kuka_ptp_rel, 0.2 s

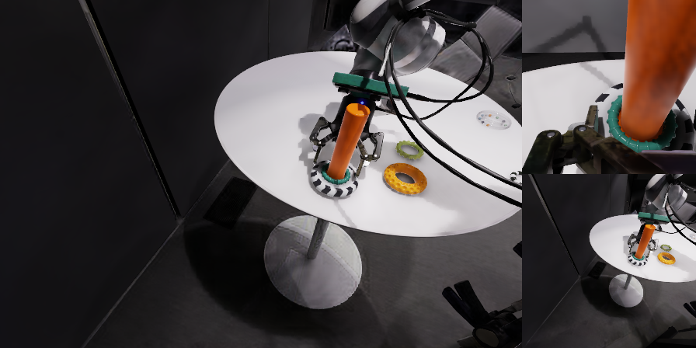R joints 0 59 6 -75 37 96 39, 575 211 37, -52 63 -58, 77 63 0, 88. Camera 294 519 431, 62 -29 -73, -42 -91 0

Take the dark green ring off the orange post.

; hold
